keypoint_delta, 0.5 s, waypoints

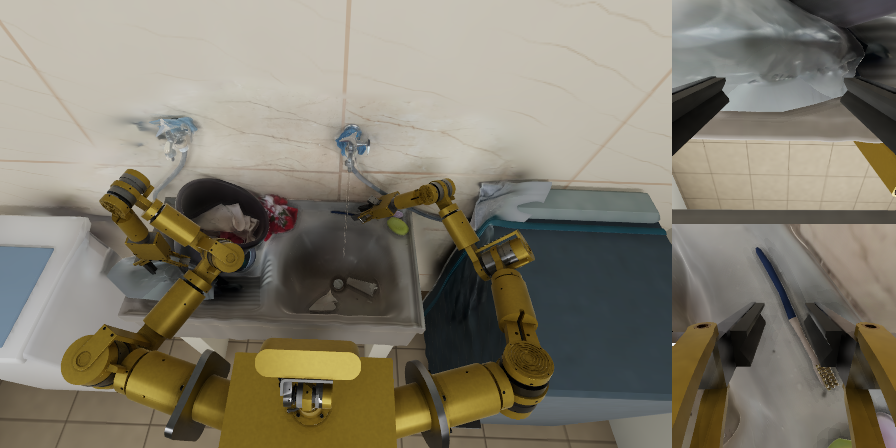R 114 1133 785, -49 80 36, 56 -3 83, 36. L -510 1059 489, -1 100 0, 100 1 -1, 91. Camera 1387, 2 84 54, 100 -2 0

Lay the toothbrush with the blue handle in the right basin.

R478521512504501509499499501 L500500500500500500500500500
